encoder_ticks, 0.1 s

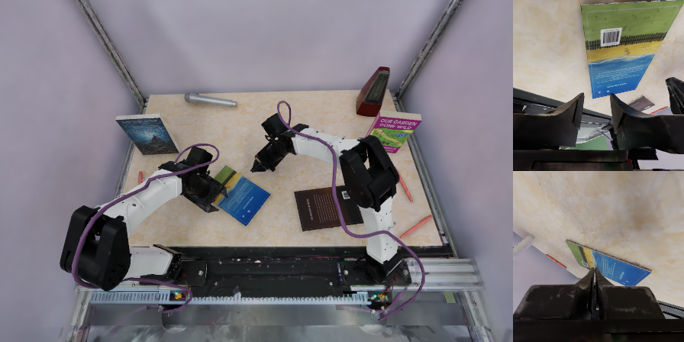R joints 37 122 90 -32 -15 79, 346 54 63, 15 46 -87, -60 -66 -45, 1. L joints -22 77 45 -44 3 -76, 217 174 72, 19 -14 -97, 79 -57 23, 46. Camera -108 20 863, 48 3 -87, 0 -100 -4
2471,3437,3071,1680,1877,2952,1,1795,2928,2561,1548,2081,1183,46

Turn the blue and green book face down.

2474,3479,3076,1721,1880,2954,1,1821,2965,2526,1614,2090,1209,46
